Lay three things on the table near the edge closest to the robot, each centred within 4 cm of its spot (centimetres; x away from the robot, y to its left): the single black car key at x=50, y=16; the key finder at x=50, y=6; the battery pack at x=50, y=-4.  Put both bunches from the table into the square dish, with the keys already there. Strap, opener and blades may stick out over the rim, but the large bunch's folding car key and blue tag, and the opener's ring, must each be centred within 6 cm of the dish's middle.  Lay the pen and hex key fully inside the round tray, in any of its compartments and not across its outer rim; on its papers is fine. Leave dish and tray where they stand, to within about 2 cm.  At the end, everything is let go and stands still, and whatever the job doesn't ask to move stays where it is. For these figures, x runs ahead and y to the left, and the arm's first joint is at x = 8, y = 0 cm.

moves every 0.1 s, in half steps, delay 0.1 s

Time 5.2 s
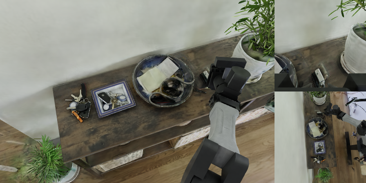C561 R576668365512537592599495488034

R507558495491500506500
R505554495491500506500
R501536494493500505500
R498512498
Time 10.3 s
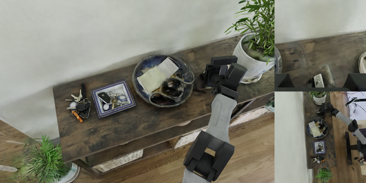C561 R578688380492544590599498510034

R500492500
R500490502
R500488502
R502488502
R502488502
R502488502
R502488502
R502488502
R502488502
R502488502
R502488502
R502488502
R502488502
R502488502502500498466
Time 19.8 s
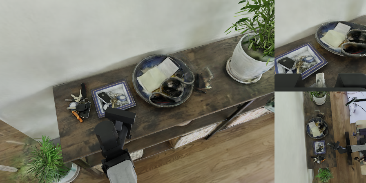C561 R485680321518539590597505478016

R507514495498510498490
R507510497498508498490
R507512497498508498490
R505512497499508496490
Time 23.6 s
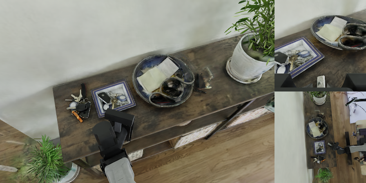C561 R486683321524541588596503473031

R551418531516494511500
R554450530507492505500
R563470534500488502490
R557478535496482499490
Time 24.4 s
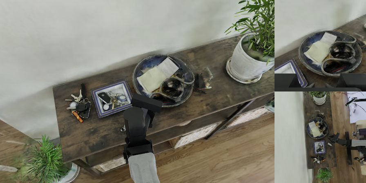C561 R505671330522537590596510472022

R559508533487476496500
R550512525489482496500
R549520519486480498500
R547524521484478497500
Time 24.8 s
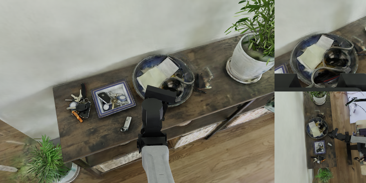C561 R515669335519540590597509476022

R559522531484476497500
R551518521486482498500
R552518517486482498500
R549520519484478497500
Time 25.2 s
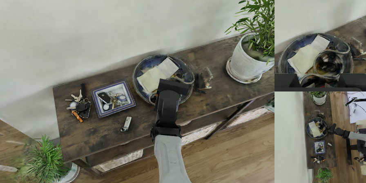C561 R524671340515544588598507480022

R562522527484478497500
R552520515486482498500
R555522512486482498500
R552524513484480499500
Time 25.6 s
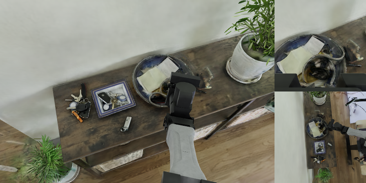C561 R534672345512549587599505484022

R564524526484478499500
R552522513488482500500
R555524508486482500500
R551526511484480499500
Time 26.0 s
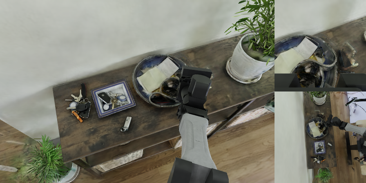C561 R544672350508553585599504488022

R557524522484480499500
R570524519484482499500
R568528508484484501500
R556530504484484501500
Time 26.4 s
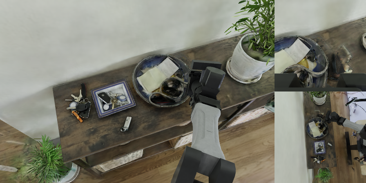C561 R554673355505556582600502493022

R529530495486484501500
R519530493487484502500
R517528495489486504500
R524522500491488503500
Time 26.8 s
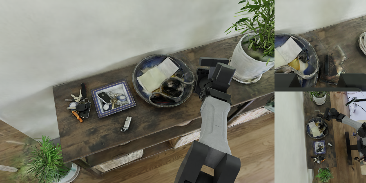C561 R560674357502560580600501496022

R527520497493490503500
R526520492493490503500
R521520494493490503500
R521520496493490503500
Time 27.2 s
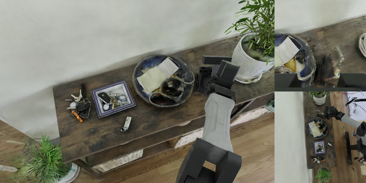C561 R563675359501562578600501498022

R519520495493492503500
R519520495493492503500
R518520493495492503500
R516520493495492503500
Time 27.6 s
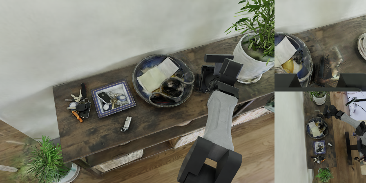C561 R565675360500563577600501500022

R512520490495494503500
R510518492498494502500
R508518491498494502500
R508516491500494502500
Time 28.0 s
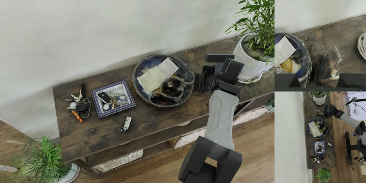C561 R566675360499564577600501500022

R508516491500494502500
R508516491
R505516493
R501518496
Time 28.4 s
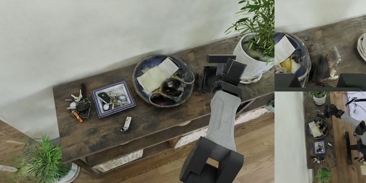C561 R567675359498564577600501502022

R496516497
R494514499
R496508499
hold
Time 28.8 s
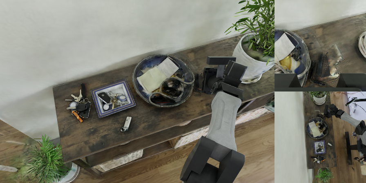C561 R567677358496565576600502503022

R499498504
R499496504
R499496504
R499496504
R499494504
R499494504
R501496504
R502496502
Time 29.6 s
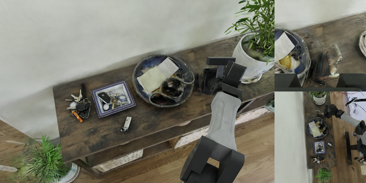C561 R567678358496565576600502503022

R502496500
hold
R499504516
R499510530
R499518549504502501500
R498518559
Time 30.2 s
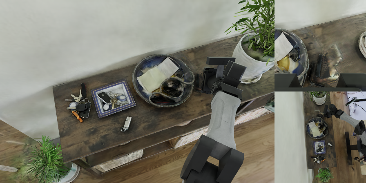C561 R568680361497564577600502503022

R492512557
R490506555504502501500
R488500530
R491506517
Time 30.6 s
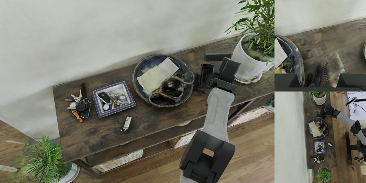C561 R568683370496561579600501504022

R494512509495504503500
R497512508496504501500
R493516503493504503500
R491514503491504503500
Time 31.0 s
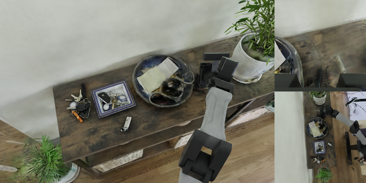C561 R568686373496560580600502504022

R491506503493504503500
R492506501493504503500
R491510496491504503500
R492512497491504503500
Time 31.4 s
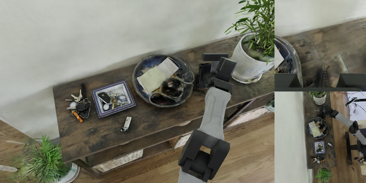C561 R568687373495561579600502504022

R493514495491504503500
R491512494491504503500
R493508495491504503500
R493506495493504503500
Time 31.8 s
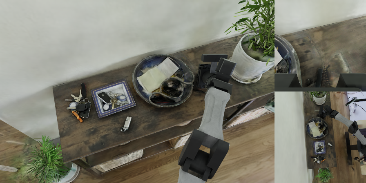C561 R568689373495562579600503504022

R493504495493504503500
R493502495494504501500
R493502495494504501500
R493502495494504501500
R493502495494504501500
